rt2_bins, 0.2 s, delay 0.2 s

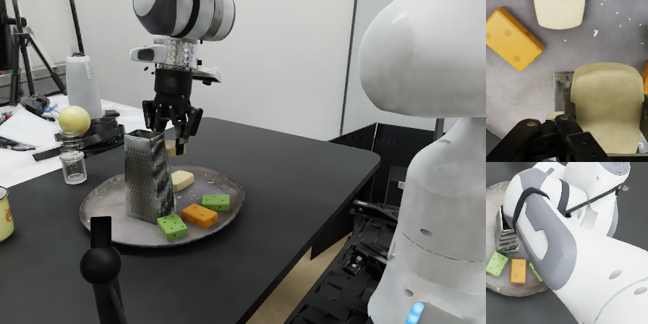R 545 -94 130, -1 18 -98, -99 -11 -1, 50. Camera -17 438 427, 52 -75 -40, -82 -57 1

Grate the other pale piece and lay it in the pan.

0 129 128 120 128 128 128 225
